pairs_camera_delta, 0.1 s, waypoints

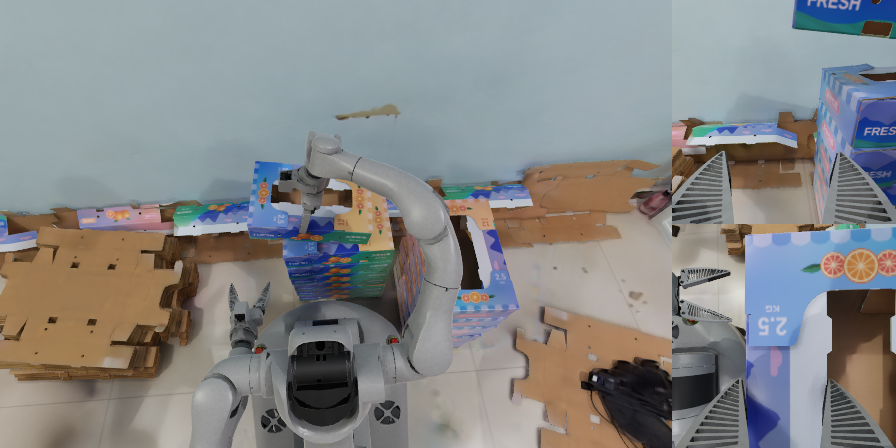R -105 -23 1198, -21 51 84, 0 -86 52, 92. L -297 215 1298, -8 -61 79, 100 -5 6, 118. Camera 1746, -1 -50 -86

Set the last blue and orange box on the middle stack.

R: position x=+61 y=+24 z=+31 rotation rx=-2.0 ry=+3.3 rz=-5.4 grip=-7 | L: position x=+2 y=-4 z=-11 rotation rx=+0.2 ry=+2.0 rz=+0.6 grip=+2
